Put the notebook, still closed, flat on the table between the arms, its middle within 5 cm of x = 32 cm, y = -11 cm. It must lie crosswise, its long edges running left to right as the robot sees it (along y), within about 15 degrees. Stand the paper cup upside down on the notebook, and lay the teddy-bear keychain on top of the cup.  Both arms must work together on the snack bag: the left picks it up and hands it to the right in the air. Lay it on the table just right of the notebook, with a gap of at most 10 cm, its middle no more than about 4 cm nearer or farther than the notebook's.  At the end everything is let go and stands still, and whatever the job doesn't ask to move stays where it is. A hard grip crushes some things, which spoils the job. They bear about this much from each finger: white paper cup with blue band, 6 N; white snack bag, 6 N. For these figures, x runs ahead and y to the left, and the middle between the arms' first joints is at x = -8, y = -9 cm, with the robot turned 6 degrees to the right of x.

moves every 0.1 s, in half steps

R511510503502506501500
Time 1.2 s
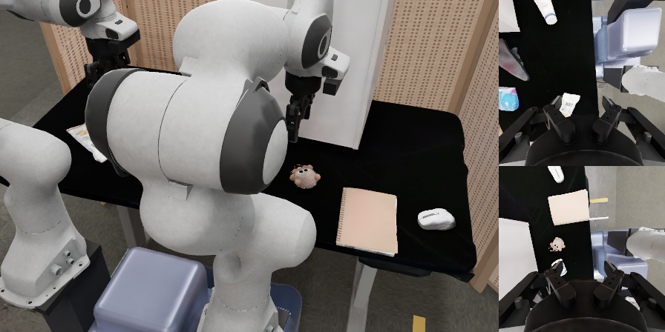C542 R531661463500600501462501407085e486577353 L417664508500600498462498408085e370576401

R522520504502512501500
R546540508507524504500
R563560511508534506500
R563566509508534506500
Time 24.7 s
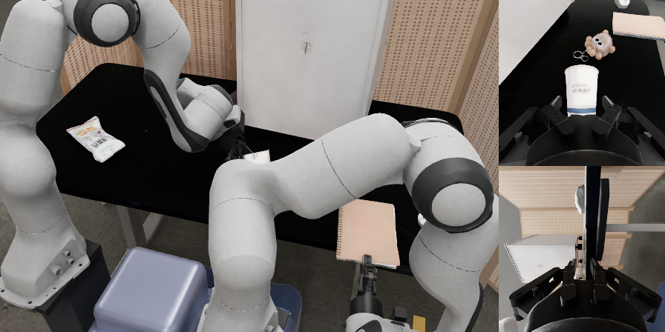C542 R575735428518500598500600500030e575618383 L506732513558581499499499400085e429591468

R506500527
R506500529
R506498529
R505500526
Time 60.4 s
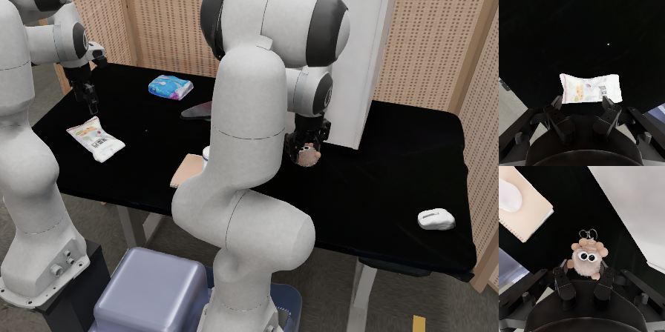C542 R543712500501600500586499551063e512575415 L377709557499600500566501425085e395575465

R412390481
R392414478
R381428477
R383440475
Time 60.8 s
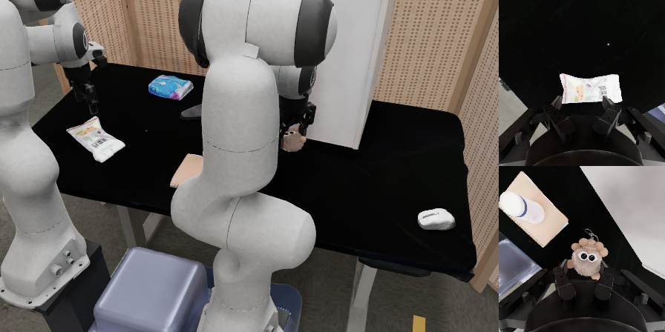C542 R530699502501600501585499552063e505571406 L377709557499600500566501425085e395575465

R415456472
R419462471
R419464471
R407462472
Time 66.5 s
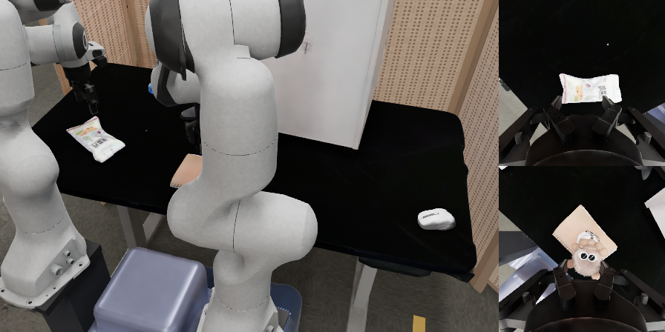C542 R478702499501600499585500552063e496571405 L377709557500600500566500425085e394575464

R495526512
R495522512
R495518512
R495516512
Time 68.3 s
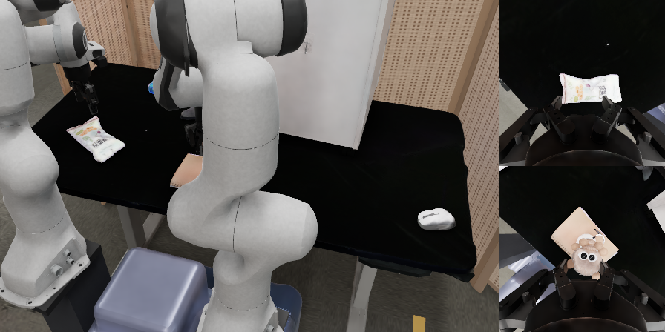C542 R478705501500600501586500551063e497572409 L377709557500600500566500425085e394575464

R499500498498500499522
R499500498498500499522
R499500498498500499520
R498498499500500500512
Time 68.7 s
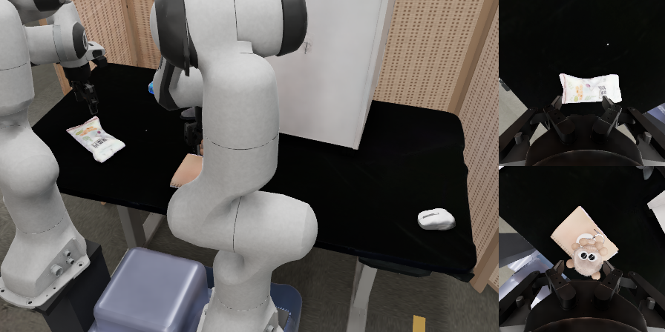C542 R478705501500600500585500552081e497572409 L377709557500600500566500425085e394575464

hold
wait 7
R502488499
R502478499
R501450498
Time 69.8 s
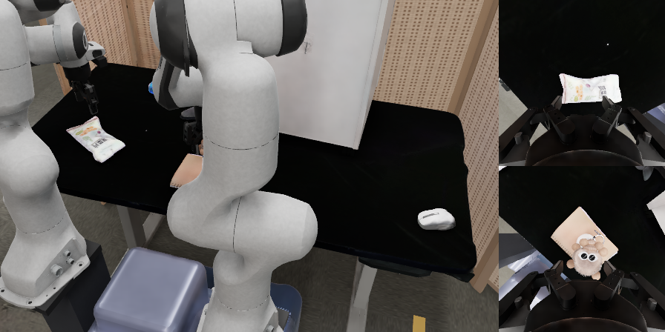C542 R477705501500600500586500552085e496572408 L377709557500600500566500425085e394575464

R501424498
R508402492
R517392487
R540404472
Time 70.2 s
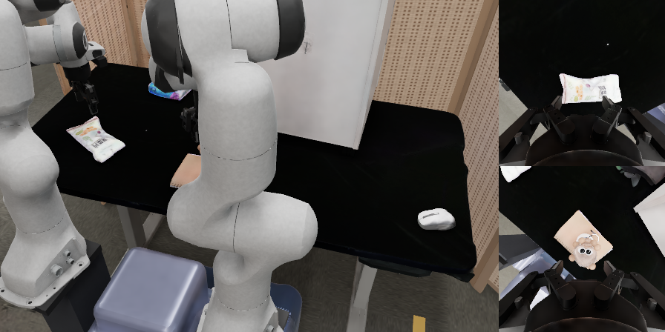C542 R479693501501600500587500550085e495570401 L377709557500600500566500425085e394575464

R560420460
R568438454
R577452447
R581460442
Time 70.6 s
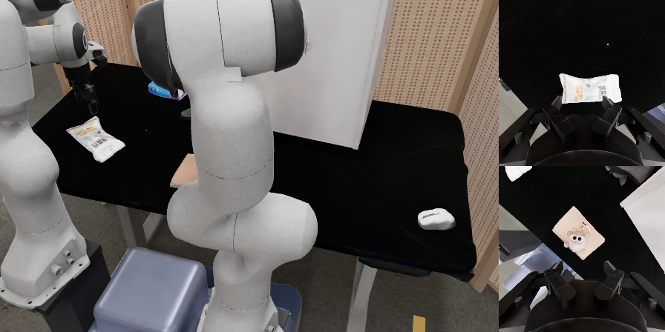C542 R488683497501600500587500550085e494569390 L377709557500600500566500425085e394575464

R585464439
R565474449
R561474450
R555476453
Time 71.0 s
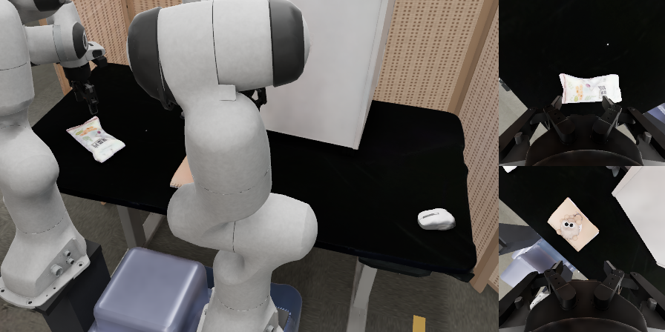C542 R498679492501600500587500550085e494569383 L377709557500600500566500425085e394575464

R554478456
R551480459
R544484463
R533488468
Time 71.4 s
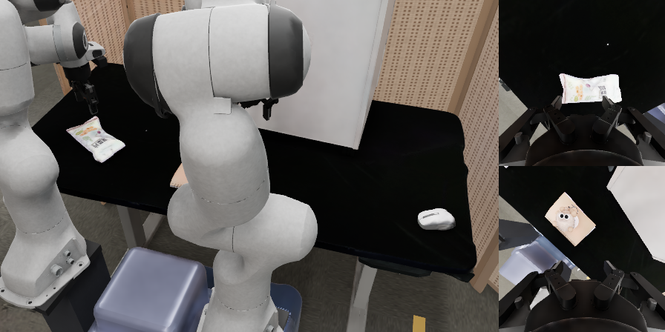C542 R505676489500600500587500550085e494569378 L377709557500600500566500425085e394575464

R527490472
R523492473
R522492475
R524494475
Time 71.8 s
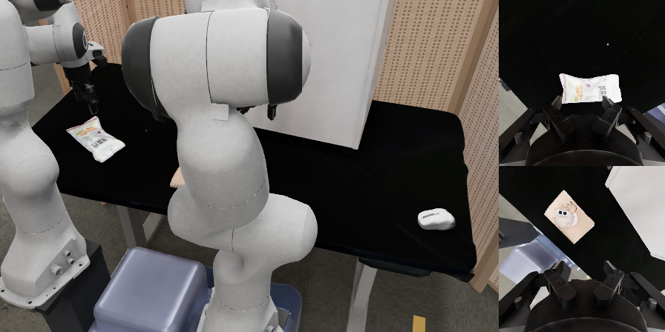C542 R507675487500600500587500550085e493569376 L377709557500600500566500425085e394575464

R524494475
R524494475
R521494478
R515496481
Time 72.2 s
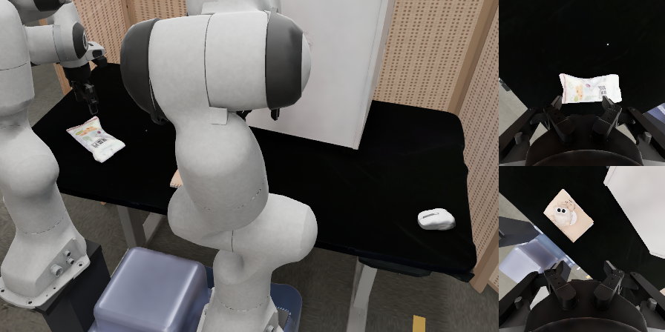C542 R509674486499600500587500550085e493569375 L377709557500600500566500425085e394575464

R512498482
R510500483
R510502483
R510502485
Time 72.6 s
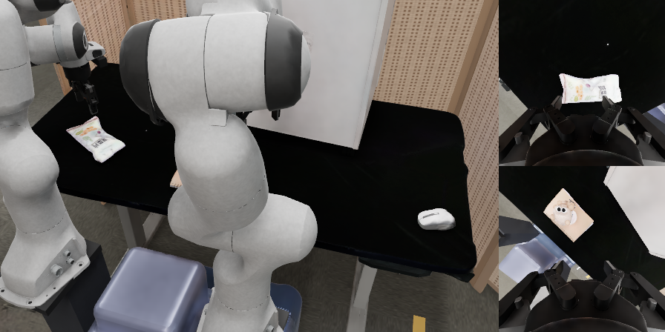C542 R510674485500600500586500550085e493569374 L377709557500600500566500425085e394575464

R508500485
R504498491
R499498496
R496500499
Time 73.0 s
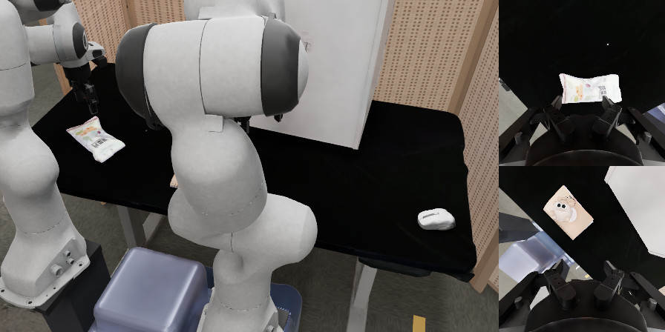C542 R511674483500600500586500552085e492570372 L377709557500600500566500425085e394575464

R494500502
R495502504
R497502503
hold
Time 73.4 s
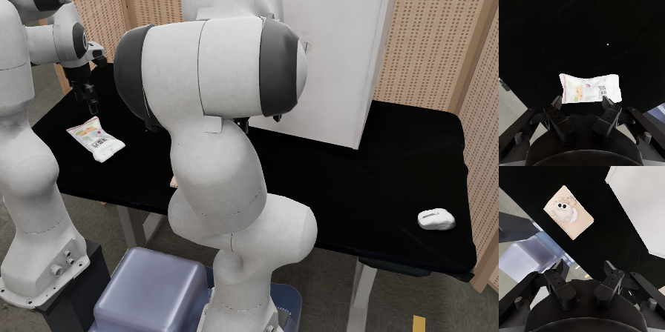C542 R511674483500600500585500552085e492570372 L377709557500600500566500425085e395575465

hold
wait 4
L514510515
L530522527
L550538544
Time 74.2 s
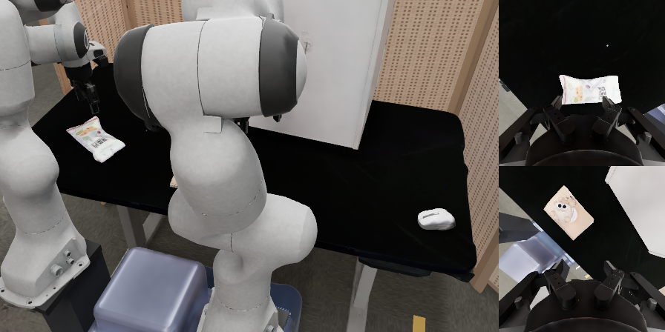C542 R511674483500600500585500552085e492570372 L379709558500600501566500425085e396576466

L562554557
L564566565
L542560555
L531570552
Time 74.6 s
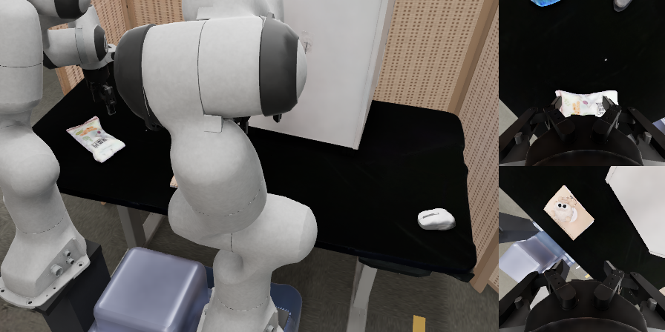C542 R511674483500600500585500552085e492570372 L389715564499600500566500425085e403581472

L526580549
L520570542
R501498504 L512582536
R501498504 L506590529
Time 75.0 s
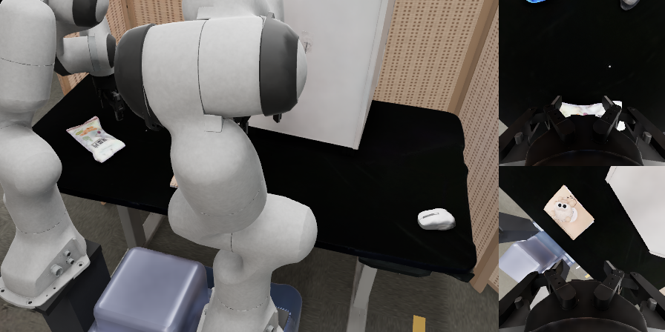C542 R511674483500600500585500552085e492570372 L392724567499600499566500425085e408587479

R501498504 L500588521
L494582516
L486562510
L483546505
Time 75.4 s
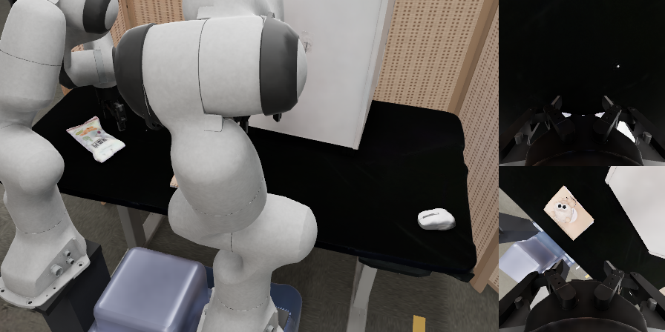C542 R511674484500600500585500552085e492570372 L391734567498600498566500425085e411592485

L477528498
L473518493505498496500
L465512487505490496500
L461510480505482496500
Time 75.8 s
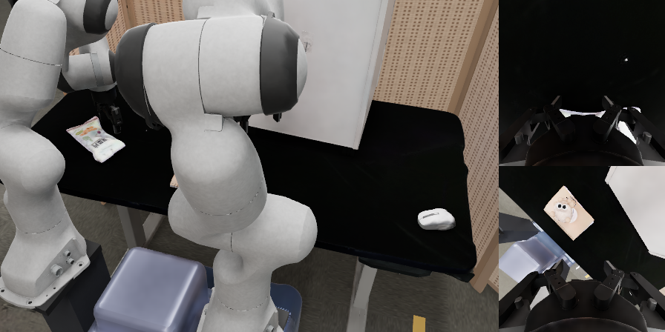C542 R511674484500600500585500552085e492570372 L387736566498600498567500426085e410593486

L453508474505474496500
L448506469505466496500
L442502462503458497500
L440498457503454497500
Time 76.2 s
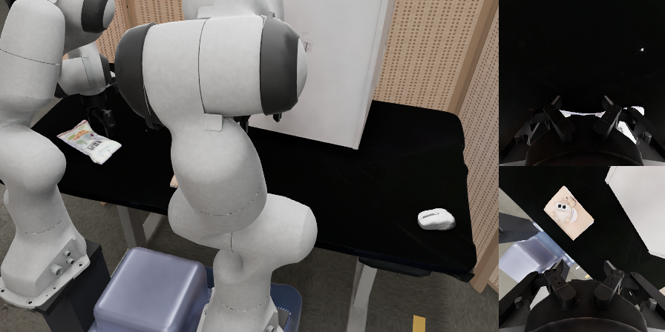C542 R511674484500600500585500552085e492570372 L379737563499600498577500436085e408593487

L443496452505452496500
L446496449505452496500
L451496443506452498500
L452496441506452498500
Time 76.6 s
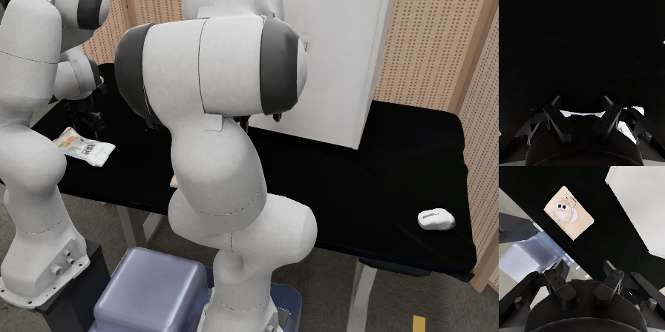C542 R511674484500600500585500552085e492570372 L371737556499600498589500454085e405591486

L456496438506452498500
L457496435506450498500
L460496432504450499500
L464496431504450499500
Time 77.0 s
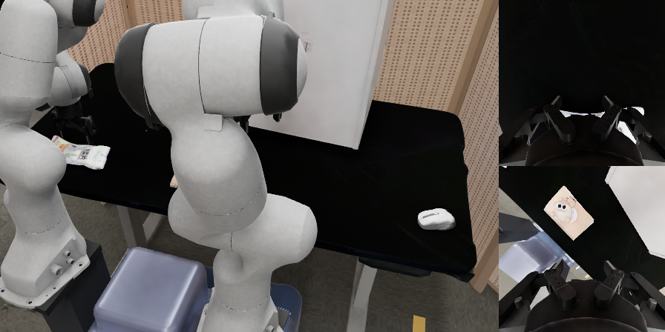C542 R511674484500600500585500552085e492570372 L364737548499600498597500475085e403589484

L467496428504452499500
L471496427506452498500
L476494424506452498500
L478494423506450500500
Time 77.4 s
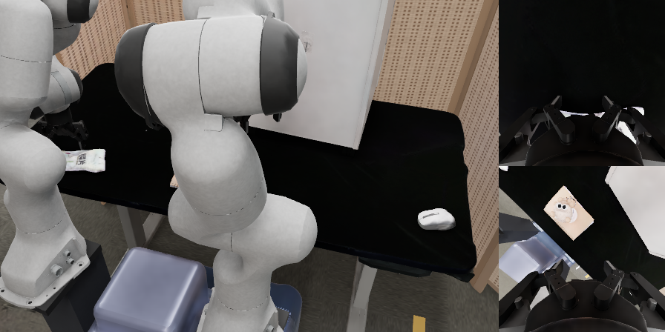C542 R511674484500600500585500552085e492570372 L359737539500600498600500497085e401586481

L484494419504450501500
L487494418504450501500
L492494419504452501500
L496494418504452501500
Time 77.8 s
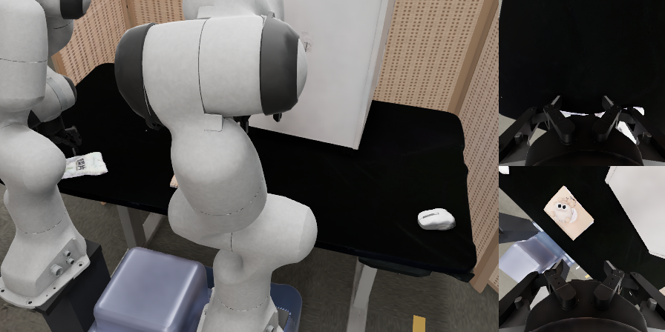C542 R511674484500600500586500552085e492570372 L356737528500600498598500520085e399583478

L501494421504454501500
L503494429504458501500
L506492440504464501500
L507492450504470501500
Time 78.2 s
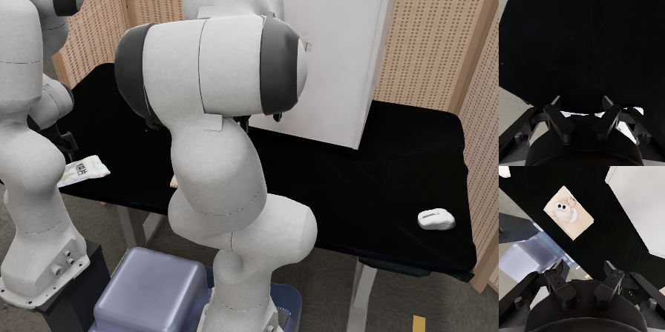C542 R511674484500600500586500552085e492570372 L356737519501600498593500537085e398581475

L507492459504474501500
L504494463504478501500
L503494466503480503500
L502496470503482503500
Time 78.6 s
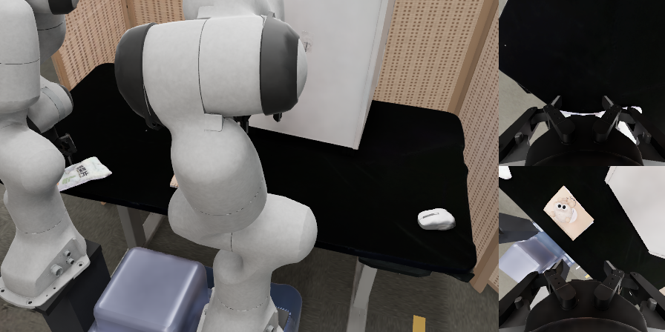C542 R511674484500600500586500552085e492570372 L357737515501600499589500545085e397580473

L505496472503484503500
L505496472503484503500
L503496474503486503500
L502496479503488503500
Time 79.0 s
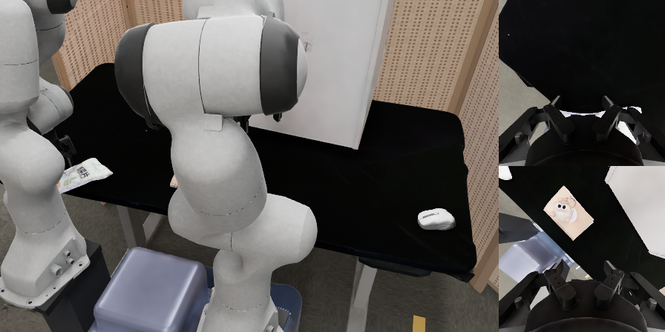C542 R511674484500600500586500552085e492570372 L357737513501600499587500549085e396579472

L500496484502492501500
L501496487502492501500
L499496490503494503500
L499496490503494503500
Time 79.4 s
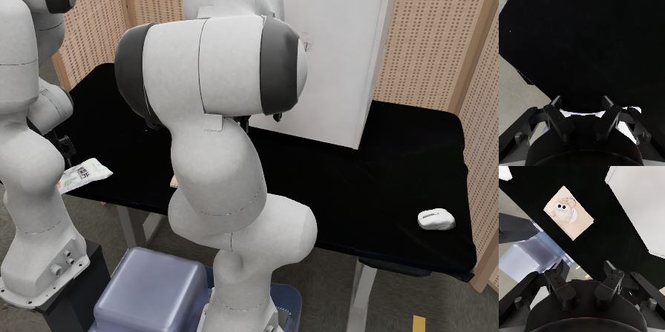C542 R511674484500600500586500552085e492570372 L357737512501600499586500551085e396579472

L499496490
L502498493
hold
hold
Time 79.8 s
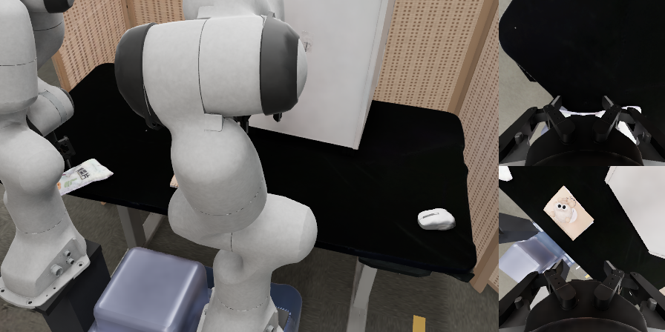C542 R511674484500600500586500552085e492570372 L358736511500600500585500553085e396578471

hold
hold
hold
L496492507
L492484515
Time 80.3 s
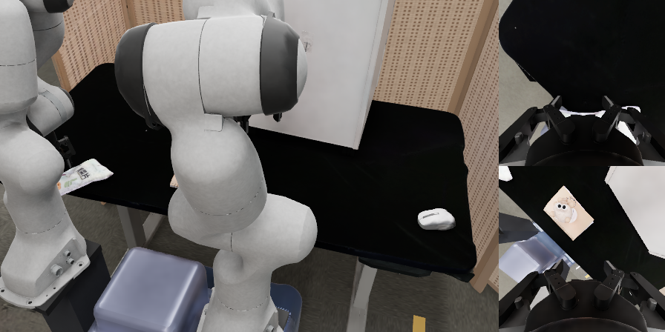C542 R511674484500600500586500552085e492570372 L358736511499600500585500553085e395578470

L486464523503502495500
L481448528506502490500
L488440524511500474493
L500438515518500460493
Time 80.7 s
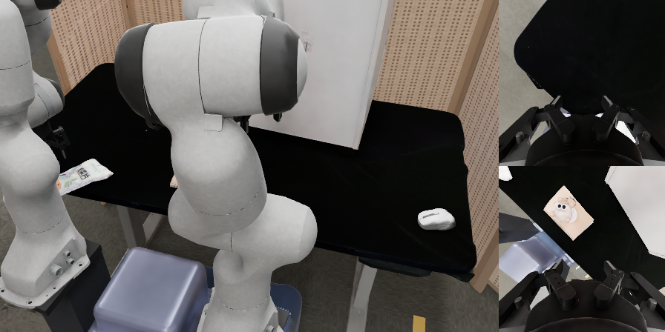C542 R511674484500600500586500552085e492570372 L354729516502600504585497553080e390575463

L509438502525500449495
L512438497529502446500
L509438489532504443500
L506436486536506442500
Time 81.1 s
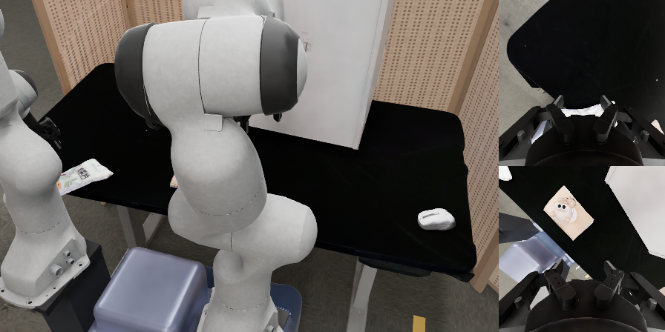C542 R511674484500600500586500552085e492570372 L354722516523596514580473553078e373571448

L501442475536506444500
L495448468537506446500
L493460458537506448494
L489470453538506450494
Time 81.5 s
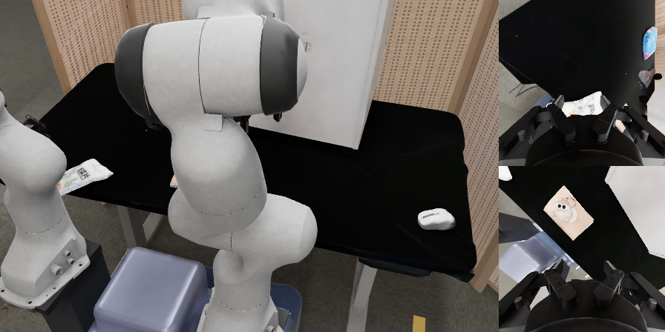C542 R511674484500600500586500552085e492570372 L353716511547584529569445547074e358573431

L486478450536506450500
L480482452536506452500
L475484455537506454500
L473486456535506455500
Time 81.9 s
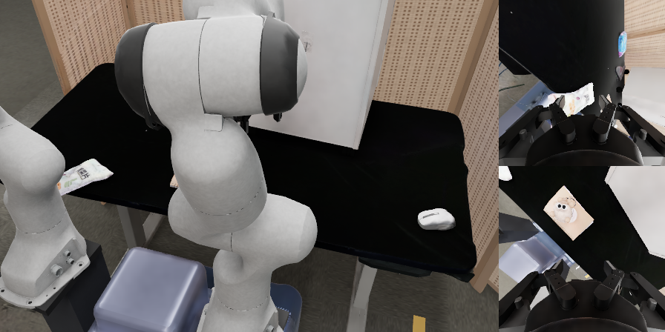C542 R511674484500600500586500552085e492570372 L352715503565564540553423537072e348578419

L471486456535504455490
L469488457537504454490
L469490455537504454493
L468492453539502454500
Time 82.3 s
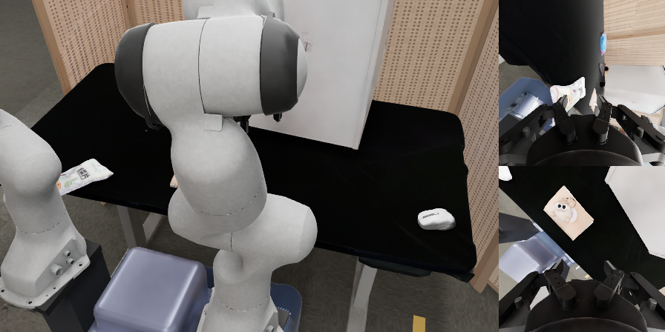C542 R511674484500600500586500552085e492570372 L350714496577541548533409525062e337588409

L466498453539502454500
L466504451539502454500
L465520450537502454500
L463534450535502455500
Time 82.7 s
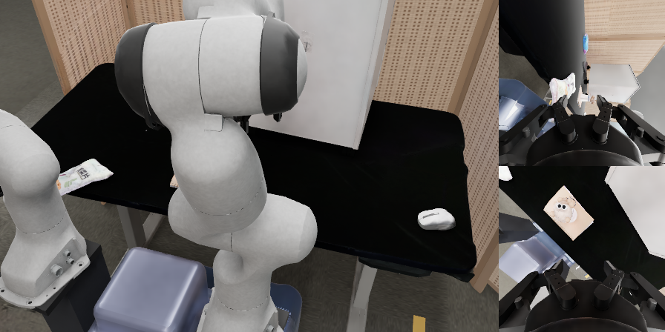C542 R511674484500600500585500552085e492570372 L348714489583515553511401511062e327603399

L467554457528504467500
L472566466520504482500
L476566474514504492500
L479556477510504497500
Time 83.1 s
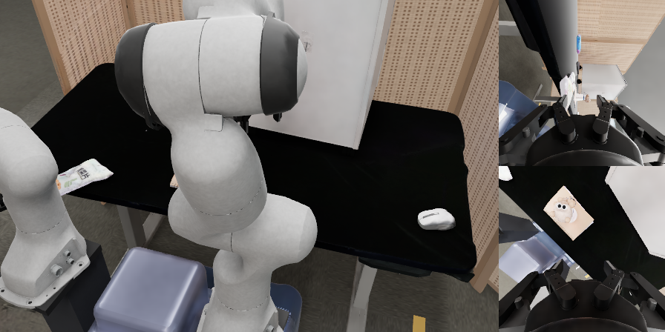C542 R511674484500600500585500552085e492570372 L346722486584501555499400503062e320619393

L480546474508506500500
L482532474507506502500
L484528473505506503500
L486526473505506505500
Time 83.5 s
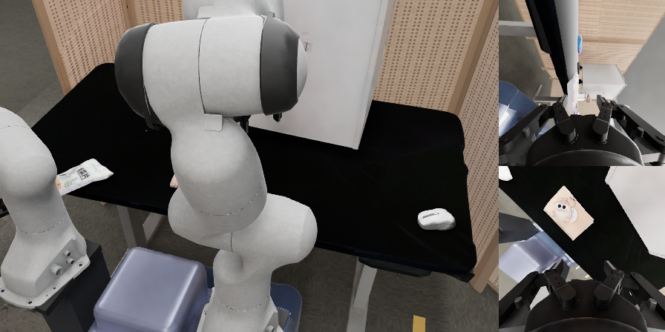C542 R511674484500600500585500552085e492570372 L345726486584500555498400502062e318625393

L488526472505506505500
L489528474505504505500
L489530474505504503500
L489530476505504503500
